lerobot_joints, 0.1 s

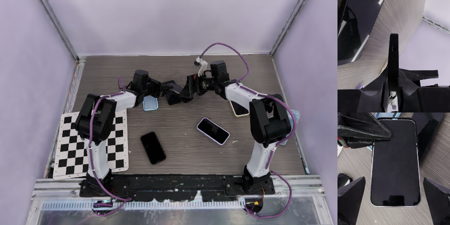R joints 18 108 71 -2 -39 8, 415 -59 115, 39 78 -49, 61 -61 -50, 89. L joints -22 115 68 13 20 -91, 454 24 94, 59 -61 -53, 53 -20 83, 11. Camera -162 16 953, 48 1 -87, -1 -100 -2
{"right_j1.pos": 17.6, "right_j2.pos": 107.7, "right_j3.pos": 70.9, "right_j4.pos": -2.1, "right_j5.pos": -39.0, "right_j6.pos": 7.7, "right_grip.pos": 99, "left_j1.pos": -21.6, "left_j2.pos": 114.9, "left_j3.pos": 67.7, "left_j4.pos": 13.1, "left_j5.pos": 20.0, "left_j6.pos": -90.5, "left_grip.pos": 12}

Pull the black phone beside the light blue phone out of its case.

{"right_j1.pos": 17.4, "right_j2.pos": 108.5, "right_j3.pos": 70.4, "right_j4.pos": -1.6, "right_j5.pos": -39.2, "right_j6.pos": 7.9, "right_grip.pos": 64, "left_j1.pos": -21.5, "left_j2.pos": 114.8, "left_j3.pos": 67.7, "left_j4.pos": 13.3, "left_j5.pos": 19.9, "left_j6.pos": -90.6, "left_grip.pos": 0}
